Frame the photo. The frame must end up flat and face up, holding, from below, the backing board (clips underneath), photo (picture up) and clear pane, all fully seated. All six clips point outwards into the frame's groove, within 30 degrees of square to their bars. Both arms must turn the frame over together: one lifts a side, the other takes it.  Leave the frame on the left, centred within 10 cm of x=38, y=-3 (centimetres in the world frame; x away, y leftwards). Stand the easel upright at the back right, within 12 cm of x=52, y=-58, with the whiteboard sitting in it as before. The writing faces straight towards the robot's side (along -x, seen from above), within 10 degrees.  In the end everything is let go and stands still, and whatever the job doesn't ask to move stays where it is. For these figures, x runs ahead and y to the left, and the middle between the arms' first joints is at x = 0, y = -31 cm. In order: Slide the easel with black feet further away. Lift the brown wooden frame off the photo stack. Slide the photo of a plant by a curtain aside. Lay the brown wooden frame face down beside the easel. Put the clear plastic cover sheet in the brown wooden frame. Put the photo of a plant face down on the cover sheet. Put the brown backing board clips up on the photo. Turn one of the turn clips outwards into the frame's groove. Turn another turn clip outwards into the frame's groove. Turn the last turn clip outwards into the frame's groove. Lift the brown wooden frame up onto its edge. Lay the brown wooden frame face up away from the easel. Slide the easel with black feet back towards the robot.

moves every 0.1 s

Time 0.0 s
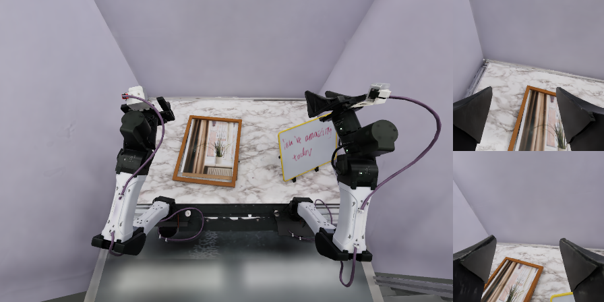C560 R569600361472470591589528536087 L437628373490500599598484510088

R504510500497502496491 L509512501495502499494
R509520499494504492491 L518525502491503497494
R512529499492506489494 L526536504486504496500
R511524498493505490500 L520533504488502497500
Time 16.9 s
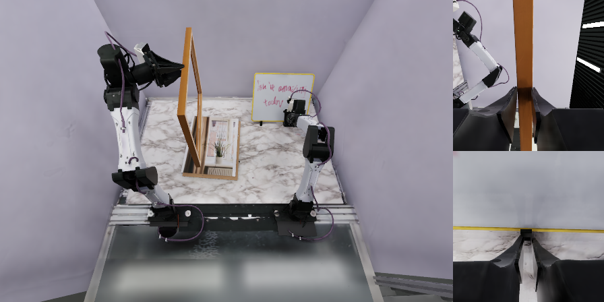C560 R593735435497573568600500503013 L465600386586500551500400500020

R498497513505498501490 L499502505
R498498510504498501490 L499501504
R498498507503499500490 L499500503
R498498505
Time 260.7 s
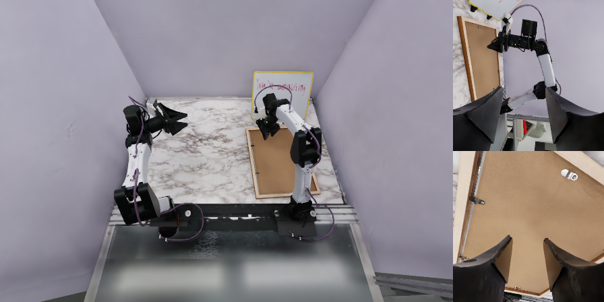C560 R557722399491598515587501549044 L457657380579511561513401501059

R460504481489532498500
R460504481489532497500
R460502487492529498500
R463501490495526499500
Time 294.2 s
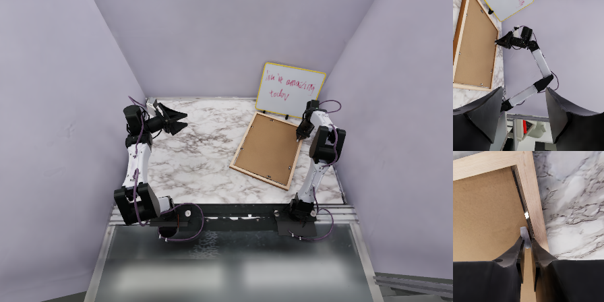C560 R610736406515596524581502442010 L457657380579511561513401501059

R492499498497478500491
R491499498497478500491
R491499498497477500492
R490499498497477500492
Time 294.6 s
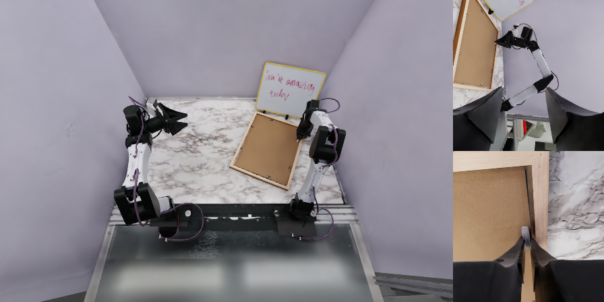C560 R610735407512596525589501454009 L457657380579511561513401501059

R490499499497476500492
R489499499497476500492
R488499499497475500492
R487499499497476500492
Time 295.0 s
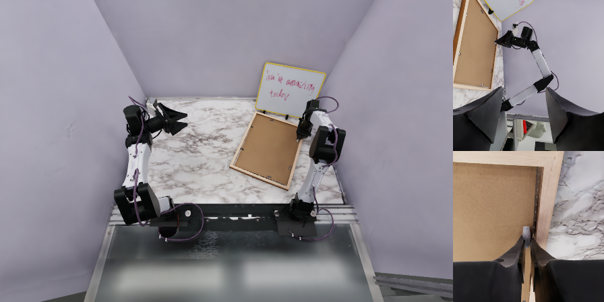C560 R609735407509596527594501466009 L457657380579511561513401501059

R487499499497476500492
R488500498497480500492
R490500497496483500492
R491500496496485500492
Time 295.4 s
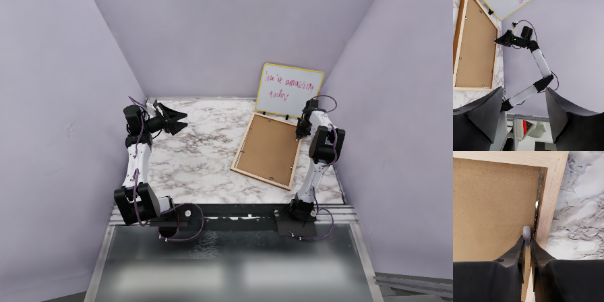C560 R608735408507596528596501473009 L457657380579511561513401501059

R492500495496487500492
R492499495496487500492
R492500495496488500492
R494500494496490500492
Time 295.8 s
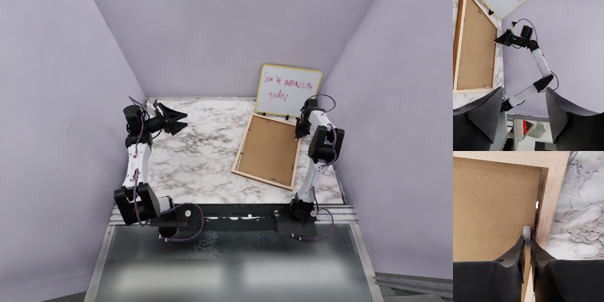C560 R607735409505596529598501480009 L457657380579511561513401501059

R497500492496493500492
R499500492496497500492
R501500492497499500492
R501500493497500500492
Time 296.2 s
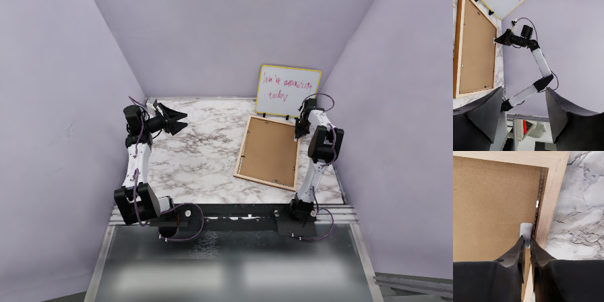C560 R606735409503596528599501485009 L457657380579511561513401501059

R501501493
R501501495
R501501495
R501501496
R501501496
R501501496
R501501496
R501501497
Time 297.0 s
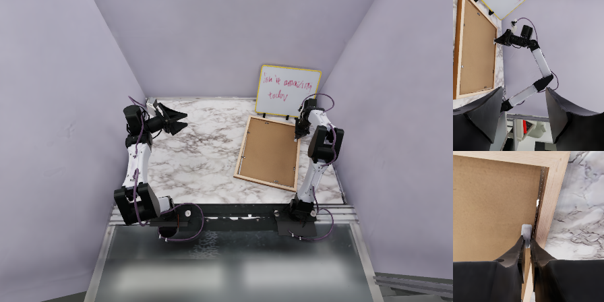C560 R606735408503596527599501486009 L457657380579511561513401501059

R501501497
R501501497
R501501498
R501501498
R501501498
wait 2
R499501499500496500492
R498500499500491500492
R498500500500487500492
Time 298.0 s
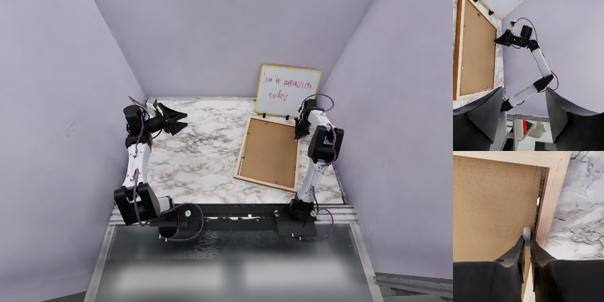C560 R606736407503596526599500487009 L457657380579511561513401501059

R498499501500484500492
R497499501501482500492
R497498502501481500492
R497498503502481500492
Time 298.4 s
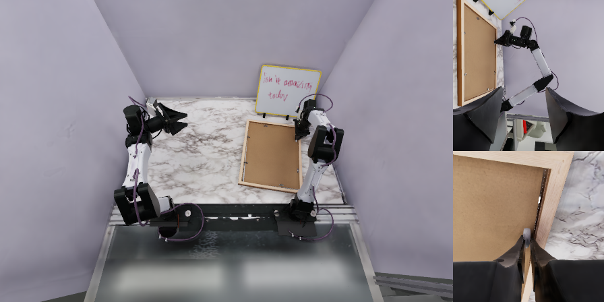C560 R606736406501597525600500498009 L457657380579511561513401501059

R497498504502481500492
R497498505502482500492
R497498506502483501492
R498497506503487501492
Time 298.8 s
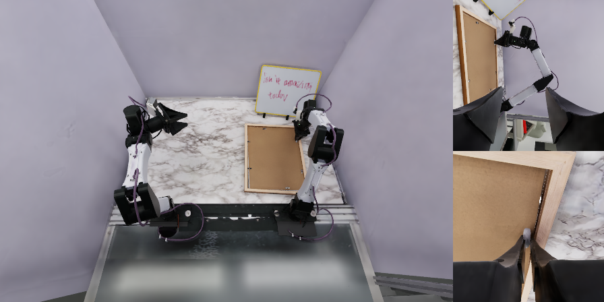C560 R605736405498597524600500510009 L457657380579511561513401501059

R498497507503490501492
R499497508504493500492
R499497509504494500492
R499497509504494500492
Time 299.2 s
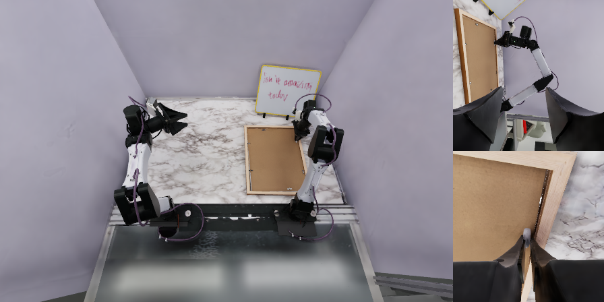C560 R605736405496597523599501514009 L457657380579511561513401501059

R500497508504495500492
R500497508503496500492
R500497506502498500492
R501497506
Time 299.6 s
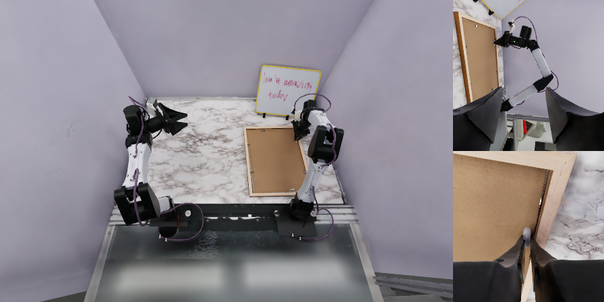C560 R605736405495597523598501518009 L457657380579511561513401501059

R501497506
R501497506
R501498506
R501499505
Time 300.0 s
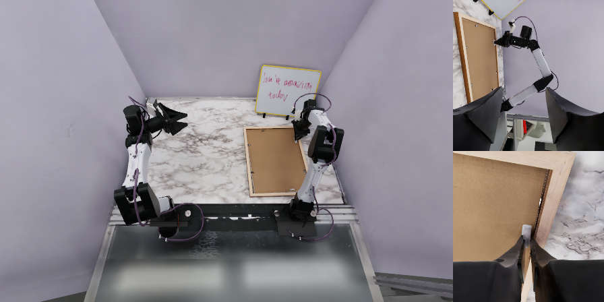C560 R605735406494597524598501518009 L457657380579511561513401501059

R501500505
R501501505
R501501504
R501501504
R501500504
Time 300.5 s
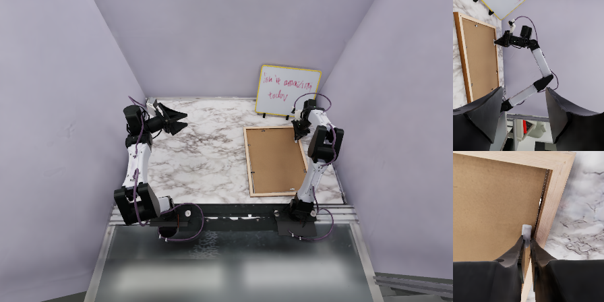C560 R605735406494597524598501518009 L457657380579511561513401501059

R501500504
R501500503
R501500503
R501500503
R501500503
R501500502
R501500502
R501500502
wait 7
R499499499500500500514
R498498499500500500507
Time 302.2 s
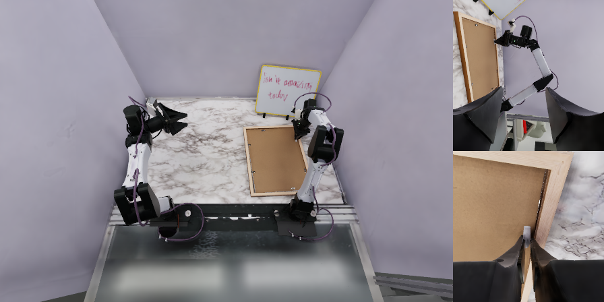C560 R605735407494596526598501518014 L457657380579511561513401501059

R498499498500500500506
R499499493497500500500
R497496489496500500500
R497493487495500500500
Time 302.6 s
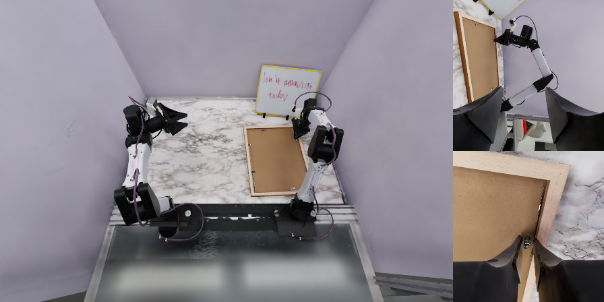C560 R605735409494596529598500518016 L457657380579511561513401501059

R496490483493501500500
R495486479491501501500
R491469482494503500500
R488454484496504500500
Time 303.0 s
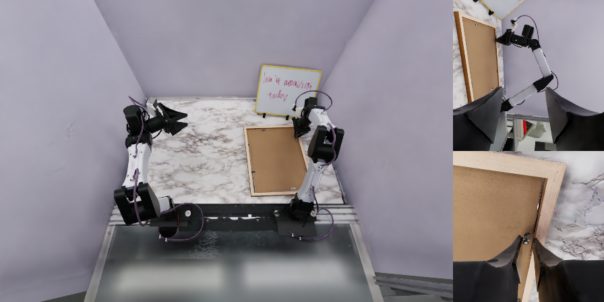C560 R605732409495596528599500517016 L457657380579511561513401501059

R476459475496504500513
R465465464495503500513
R461475456493503501510
R458486449491503501508
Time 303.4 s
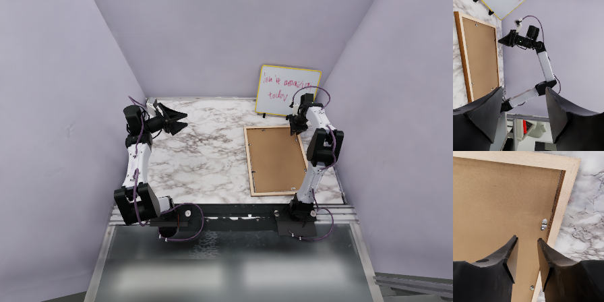C560 R596724406496595530599499515029 L457657380579511561513401501059

R461494449489504501508
R465498449489505500506
R465495452490505500508
R465493451491505500508
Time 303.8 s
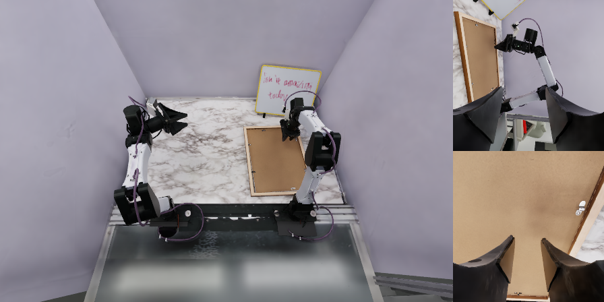C560 R584725397496597524599501513040 L457657380579511561513401501060

R467492454492505499506
R467493452492505499508
R467494452492506499507
R470495452492506499505
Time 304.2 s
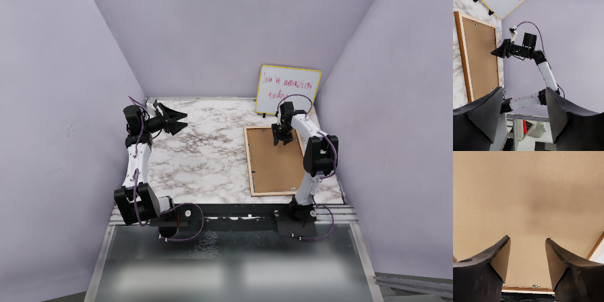C560 R573725389495598521599502511049 L457657380579511561513401501060

R470495452492506499500
R470495452492506498500
R473496453491506498500
R472496452491505497500
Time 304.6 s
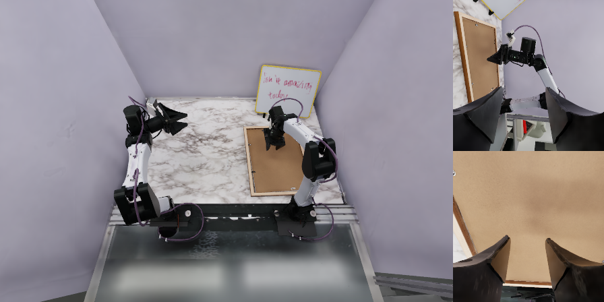C560 R561724382495598520600504509049 L457657380579511561513401501060

R473496450490506497500
R477496449490506496500
R477496447490506496500
R478496447490506496500
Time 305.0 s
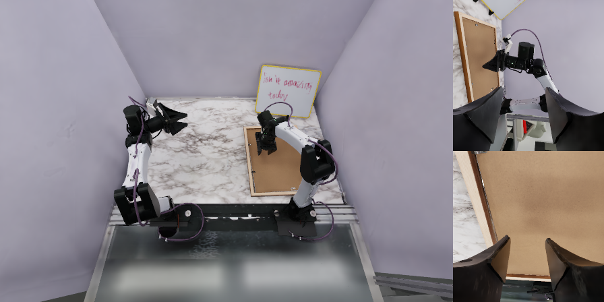C560 R549724374494598517600505507049 L457657380579511561513401501060

R481497449490506496500
R478497452491504496500
R479497457493503496500
R481497460494502496500
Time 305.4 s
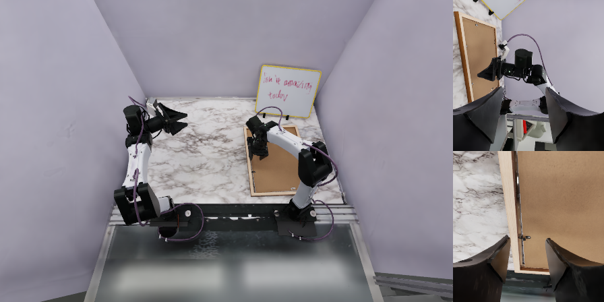C560 R537724366493599515600506506049 L457657380579511561513401501060

R491497466494502496500
R502504471494503495500
R509510474493503494500
R511514474493502493500
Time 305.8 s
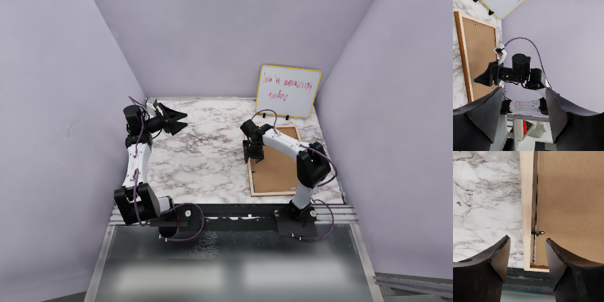C560 R533726362492599513600507505049 L457657380579511561513401501060

R509514475493501493500
R509513477494500493500
R510513478494500493500
R511514478493500493500
